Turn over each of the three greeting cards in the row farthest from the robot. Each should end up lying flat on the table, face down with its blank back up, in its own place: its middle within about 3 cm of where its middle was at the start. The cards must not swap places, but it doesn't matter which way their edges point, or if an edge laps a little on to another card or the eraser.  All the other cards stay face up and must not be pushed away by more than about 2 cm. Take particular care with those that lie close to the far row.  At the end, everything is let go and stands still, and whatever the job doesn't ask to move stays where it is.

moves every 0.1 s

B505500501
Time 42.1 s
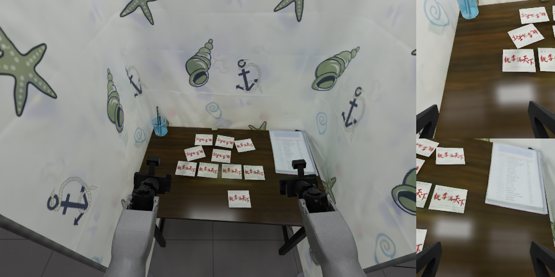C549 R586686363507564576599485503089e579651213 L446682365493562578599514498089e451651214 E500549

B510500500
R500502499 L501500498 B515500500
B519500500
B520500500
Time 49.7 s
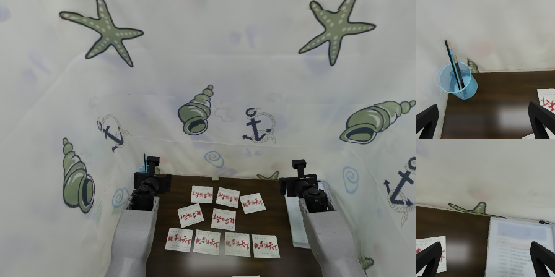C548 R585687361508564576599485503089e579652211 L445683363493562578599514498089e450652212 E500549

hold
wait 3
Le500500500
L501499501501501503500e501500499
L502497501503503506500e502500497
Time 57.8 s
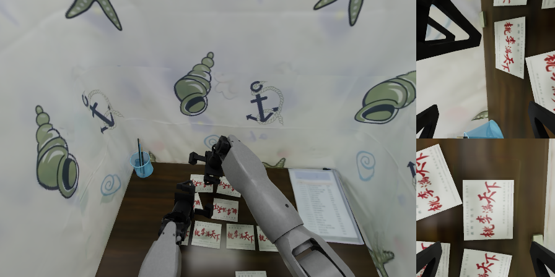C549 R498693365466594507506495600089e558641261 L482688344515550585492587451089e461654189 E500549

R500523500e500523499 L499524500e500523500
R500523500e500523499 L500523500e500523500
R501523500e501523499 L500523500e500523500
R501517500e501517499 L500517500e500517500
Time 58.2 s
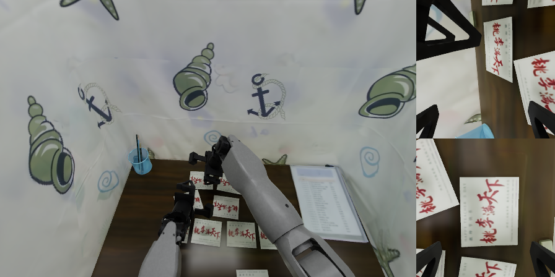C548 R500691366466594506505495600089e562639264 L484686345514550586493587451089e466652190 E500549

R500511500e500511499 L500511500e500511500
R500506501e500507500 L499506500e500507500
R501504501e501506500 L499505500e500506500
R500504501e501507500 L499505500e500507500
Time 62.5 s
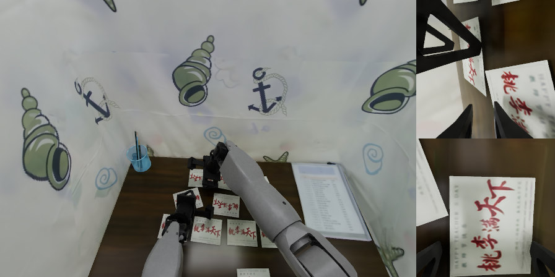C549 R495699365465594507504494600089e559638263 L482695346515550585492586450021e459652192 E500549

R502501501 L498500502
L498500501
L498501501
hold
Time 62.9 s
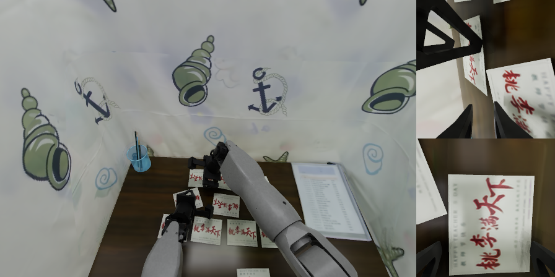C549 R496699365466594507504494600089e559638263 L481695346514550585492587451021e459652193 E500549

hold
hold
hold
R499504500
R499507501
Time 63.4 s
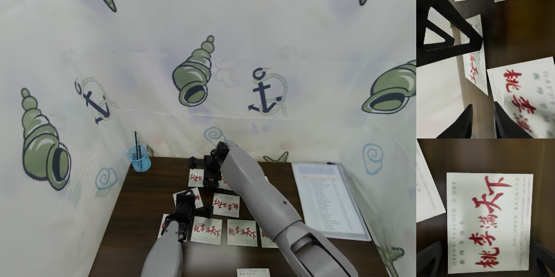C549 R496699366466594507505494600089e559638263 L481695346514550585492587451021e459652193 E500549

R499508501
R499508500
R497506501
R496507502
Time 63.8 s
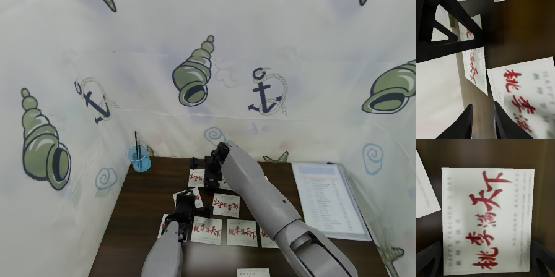C549 R497701366466594507505495600089e559637264 L481695346514550585492587451021e459652193 E500549

R496506503e502497507
R497505504e504497507
R500502503
R502501503
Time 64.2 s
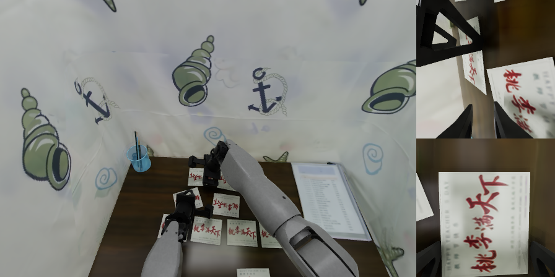C549 R496701368465593508505494600089e559636266 L481695346514550585492587451021e459652193 E500549

R501501502
hold
R500502499
R500503499
R500503499
R500502499
R500502499
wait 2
R500504500
R500507501
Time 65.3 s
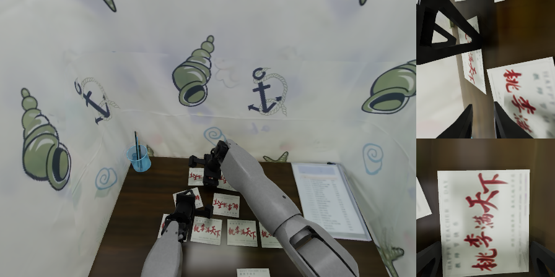C549 R496701369465593507505494600089e559636267 L481695346514550585492587451021e459652193 E500549

R500507502
R500507503
R501503503
R501499503
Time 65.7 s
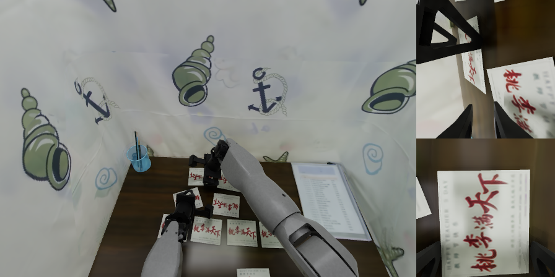C549 R496701369465593506505495600090e559635268 L481695346514550585492587451021e459652193 E500549

R501500503e506500503
Re505500503
R502502501
R501501501
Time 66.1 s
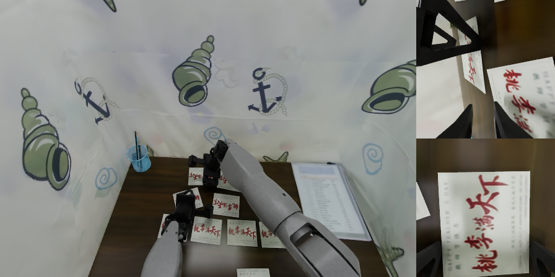C549 R495701369466594507504494600090e560635268 L481695346514550585492587451021e459652193 E500549

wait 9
R500504500498500500500
R500506501497500500500
R500507500496500500500
R500507501496500500500
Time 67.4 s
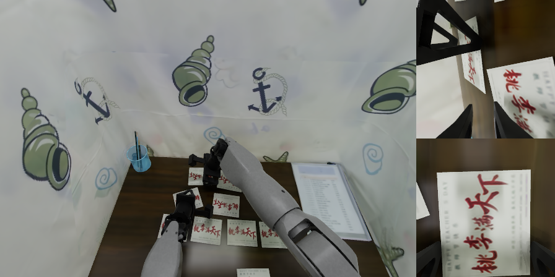C549 R496701369465594503505499600090e559633270 L481695346514550585492587451021e459652193 E500549

R499506501497500500500
R499505501498500499500
R500504501498500499500
R500503501497500500500e501495509
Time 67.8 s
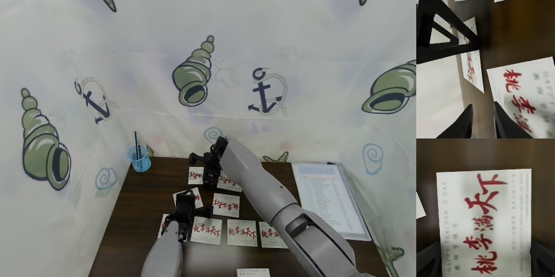C549 R495702370465594500505502600090e558631273 L481695346514550585492587451021e459652193 E500549

R500502499496499500500e502495509
R502501499496499500500
R501500499496500500493
R499500498496500500493
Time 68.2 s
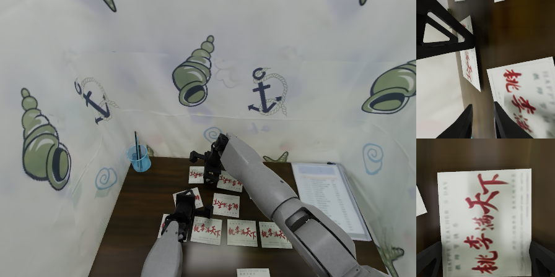C549 R496701371465593496505506600085e558629276 L481695346514550585492587451021e459652193 E500549

R499499499494500500495
R497497498492499500500
R497497498490499500500
R497496499491500501500
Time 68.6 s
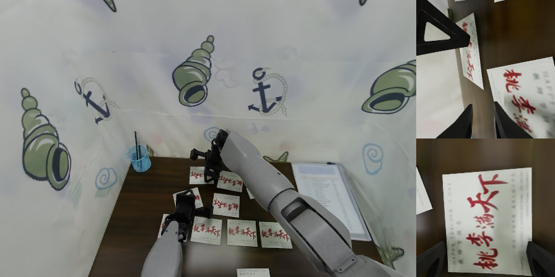C549 R497700371466593486505516599082e556625280 L481695346514550585492587451021e459652193 E500549

R496497499494500501500e496490512
R496500499e500496506
hold
hold
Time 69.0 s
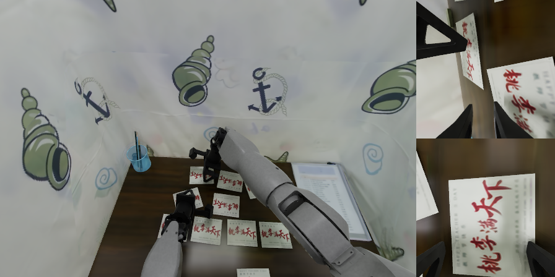C549 R496699370465592482504520598082e555623282 L481695346514550585492587451021e459652193 E500549

hold
hold
R499502497507500500508
R499502495514500499508
R501506490515499499505
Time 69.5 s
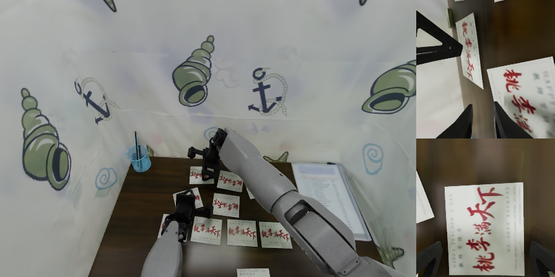C549 R495697371464593495505507600089e559628277 L481695346514550585492587451021e459652193 E500549

R505511488512500499500
R503501490509500499500
R501489492508500500500
R499479494505499500500
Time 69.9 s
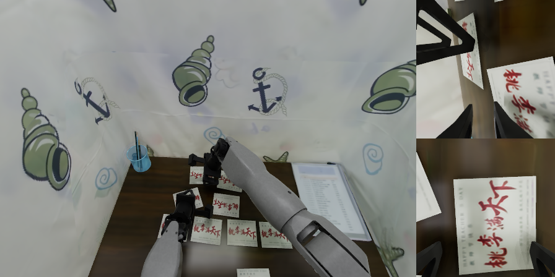C549 R496696367465594506505495600089e566634269 L481695346514550585492587451021e459652193 E500549

R500477494
R502487496
R501497499
R500503499
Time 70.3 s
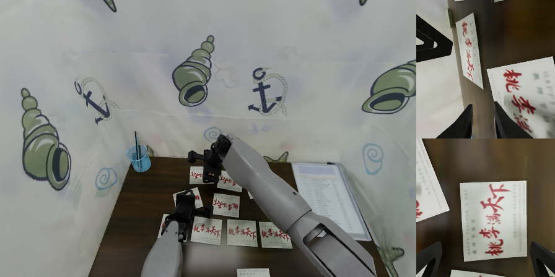C549 R496691367465593508505494600089e568635269 L481695346514550585492587451021e459652193 E500549

R500503499
R499502499
R499501499
R499502499
R500502499
hold
R501507502499499494500
R501512505499499489500
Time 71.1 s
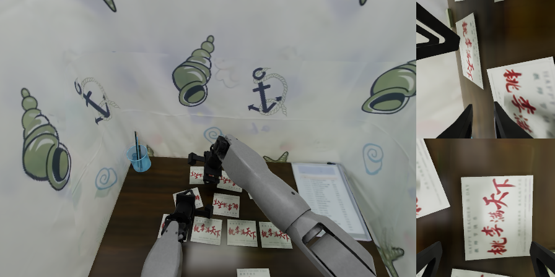C549 R497694366471596506504495600089e568634270 L481695346514550585492587451021e459652193 E500549

R500508506500499491500
R497501509501499493500
R499504507500499493500
R500507506499499492500
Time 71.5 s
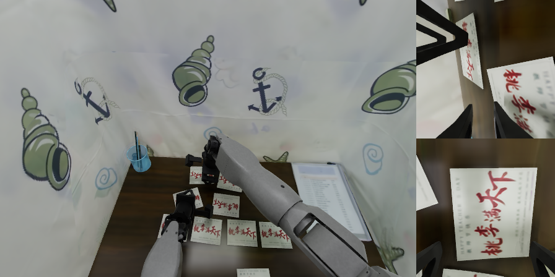C549 R497697368482598505502495600089e564631274 L481695346514550585492587451021e459652193 E500549

R498504505500499494500
R497504504
R498505503
R500508501
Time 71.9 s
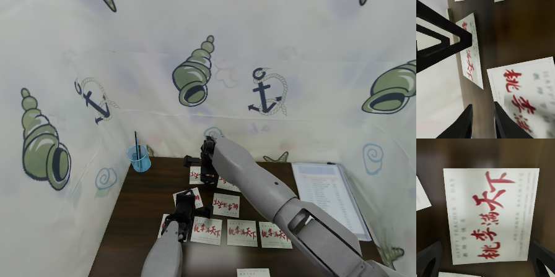C549 R497698369486599505501495600089e562629276 L481695346514550585492587451021e459652193 E500549

R500507501
R499504500
R497501500
R498500500
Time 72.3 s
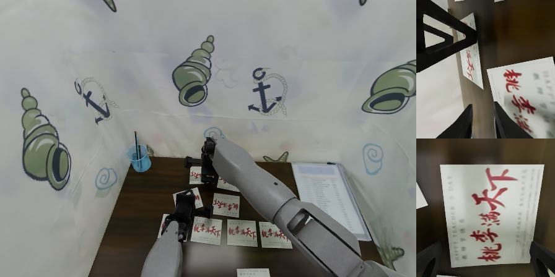C549 R497700369487599505501495600089e561630275 L481695346514550585492587451021e459652193 E500549

R498501500
R498501501
R498501500
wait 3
R500504501
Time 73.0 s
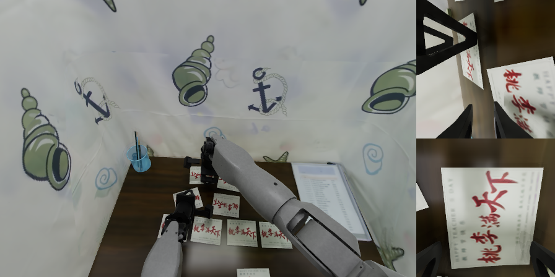C549 R497700369487599506501494600089e561630275 L481695346514550585492587451021e459652193 E500549

R500506502
R500507501
R499507501
R499506502
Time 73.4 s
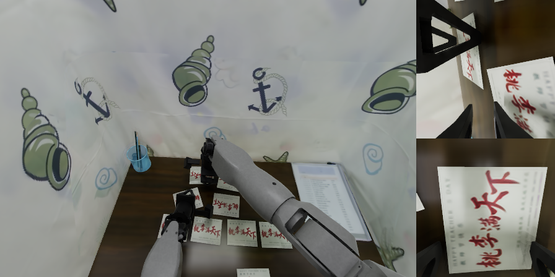C549 R497701369487599505501495600089e560629276 L481695346514550585492587451021e459652193 E500549

R499507503
R500506505
R500505506
R500502507
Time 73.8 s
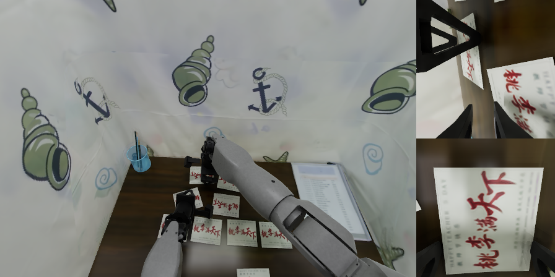C549 R497701370486599503501497600090e559628277 L481695346514550585492587451021e459652193 E500549

R500500507
R500500505
R501501503e503499504
R501502502e503499503
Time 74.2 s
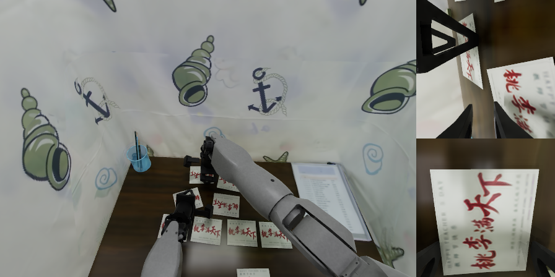C549 R496701371486599505500495600090e559628277 L481695346514550585492587451021e459652193 E500549

R501502501
R502502500
R503502501
R502502500
R502502500
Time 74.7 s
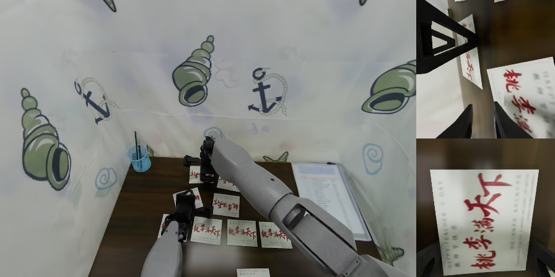C549 R496701372486599506500494600090e559627278 L481695346514550585492587451021e459652193 E500549

hold
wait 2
R501504501498500500500
R500507501497500500500
R500508500496500500500
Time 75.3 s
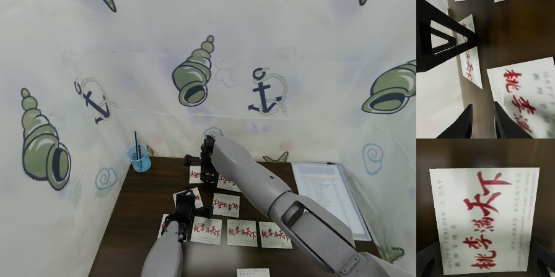C549 R496702372486599503501497600090e558626279 L481695346514550585492587451021e459652193 E500549

R499508500497500500500
R500507501497500500500
R499506501497500500500
R499505501
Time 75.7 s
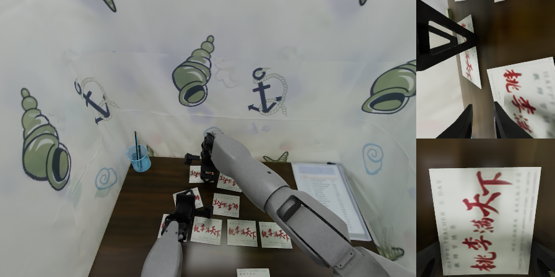C549 R496702372485599497501503600090e555624281 L481695346514550585492587451021e459652193 E500549

R499505501498499500500
R500504500497499500500e497494507
R500503500497500499500
R500502500497500499493
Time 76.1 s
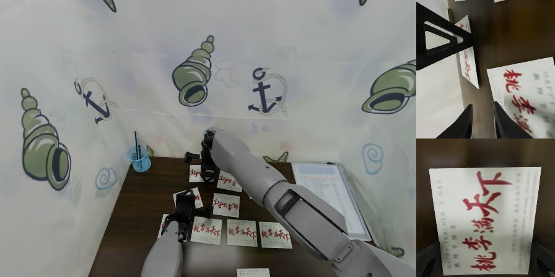C549 R496702373485599493501507600089e554621284 L481695346514550585492587451021e459652193 E500549

R499502499496500500493
R499500499494500500493
R499499499493500500490
R499499499492500500504
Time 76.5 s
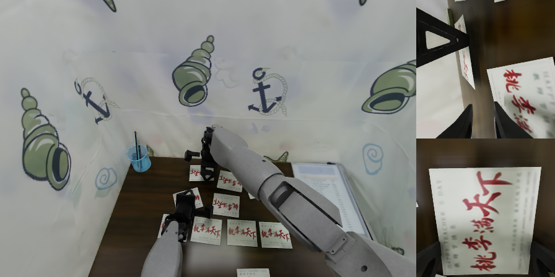C549 R497701373485598486501514599089e550616287 L481695346514550585492587451021e459652193 E500549

R499498499491499500500
R498500498494500500500
R498501498
R498503497
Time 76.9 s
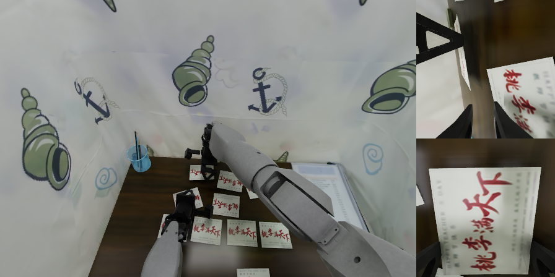C549 R497700373486597480501520598089e545611290 L481695346514550585492587451021e459652193 E500549

R498503497
R498502498
R498502498
R498502498
R499502498
R499502498
R500502498
R500502499
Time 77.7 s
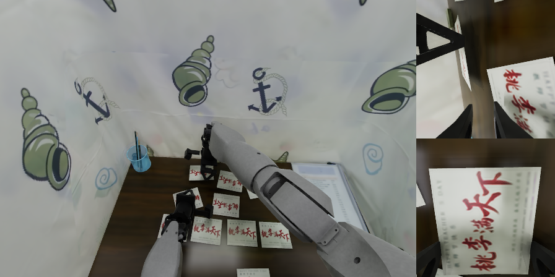C549 R497700373486597480501520598089e545612290 L481695346514550585492587451021e459652194 E500549

R500502499
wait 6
L503503511500499500500
L505505522
L507504530
L509500533
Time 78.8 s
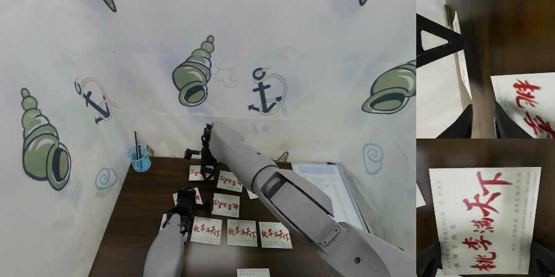C549 R496700373486597480501521598089e545612290 L481697354514551585492586450021e460653200 E500549

L508502528
L507505524e497502525
L506504521e495502522
L505503519
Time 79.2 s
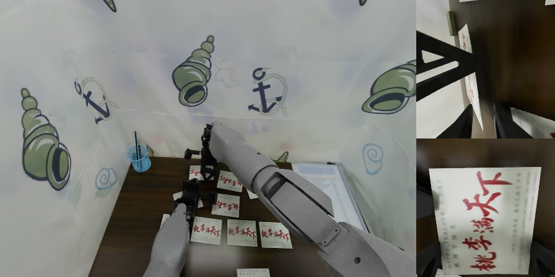C549 R496700373486597480501521598089e545612290 L485698362514550585492586450021e461654209 E500549

R500500500500500500514 L499500517
L500499513
R501500500 L500495507501500500492
R500498502 L500492503500500500492
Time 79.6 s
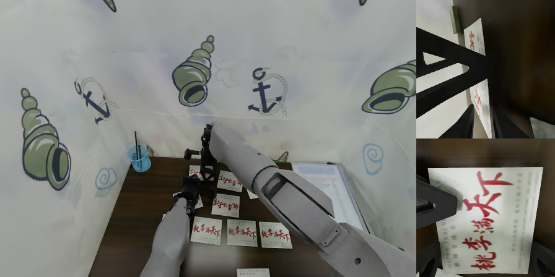C549 R496700372485597479501521598090e546612290 L485698366514551585491586450015e461653213 E500549

R501498501e507499504 L500489502500500500490
R501498502e507499504 L501485504501500499495e493501502
R504497504 L501484505502500499490e493501503
R504497505 L500485506501500500494
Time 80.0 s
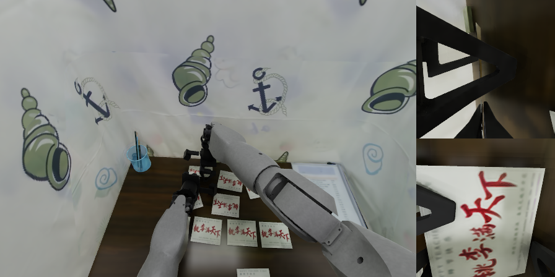C549 R496699371485596478500522598090e549613290 L485693367514550586493587451001e459653214 E500549

R505486503505500499500 L500492503
R506475501508500499500 L501494501
R516469501511499499500 L500495500
R527470502512500498500 L500494500
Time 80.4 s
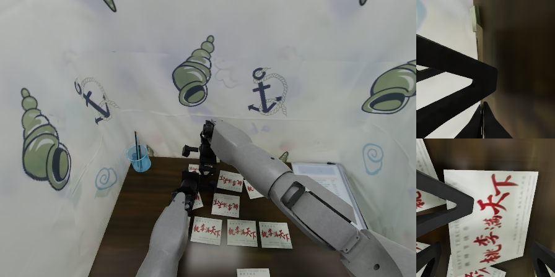C549 R496689371484598487500513599090e561619287 L485690368514550585493587451001e459653214 E500549

R529473503512500499500e554513492 L500495500
R535482501512500501500 L499494496502500500499
R538488499511500503500 L498493491504500500499
R537495496509500502500 L497495488505499500499
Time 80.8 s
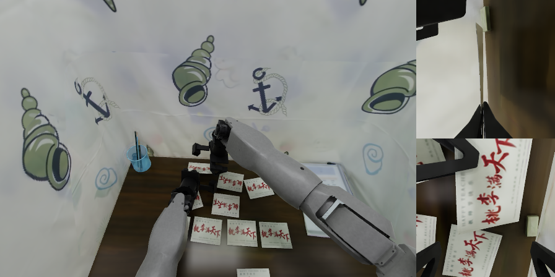C549 R507682369482598501499499600090e580624281 L485687367514546587493589454001e459653212 E500549

R541501496509501502500 L497497486504499500499
R538501497509500504500 L497496487504500500499
R534501495508500504500 L497494489504500500499
R525504497505500502500 L498497492
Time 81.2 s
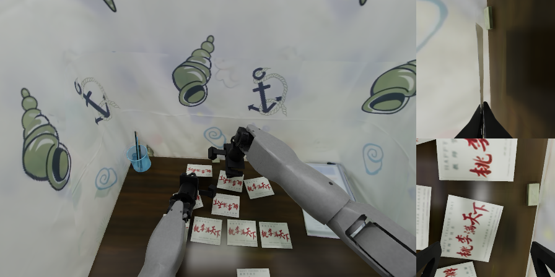C549 R521682367478597511500489599090e594628272 L484685362514542590494591459001e458653206 E500549

R520503498504500501500 L498499493502500500499
R515499500505500502500e511508486 L498497495
R515496501505500502500e511507487 L498498494502500500499
R516500501504500501500 L498498495
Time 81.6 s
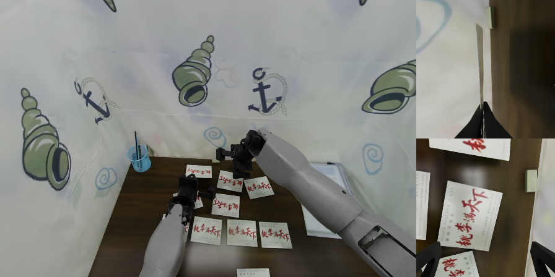C549 R526682367474595515501485599090e599630267 L484684360514540591494592461001e457653204 E500549

R514502501504500500500 L499499496
R510501501504500501500 L498499497501500500499
R508499501503499501500 L498499497
R509498502 L498500497502500500499
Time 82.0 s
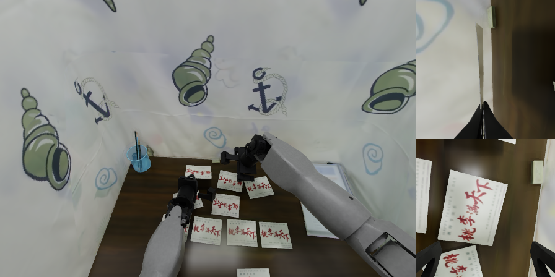C549 R530683365473595517500483598090e602631264 L483683359514538591494592462001e457653203 E500549

R510498503503500500500 L499499497
R508497503503500501500 L499500497
R505499502 L499500498
R503499503
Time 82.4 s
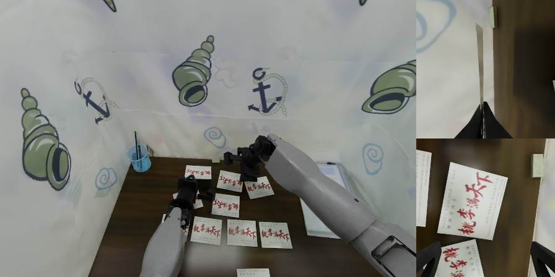C549 R532683365472594518500481598090e604631263 L483682359515537592494593463001e456653202 E500549

R501498504
R500497505
R500497504
R500497505
R500498503
R501499503
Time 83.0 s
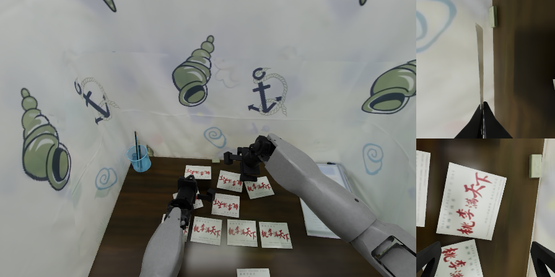C549 R532683365472594519500481598090e604631263 L483682358514537592494593463001e456653202 E500549

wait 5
L501501500500500499499e501501500
L502501500500500498499e501501500
L503501500500499496499e501501500
L505501500500499493499e501501500
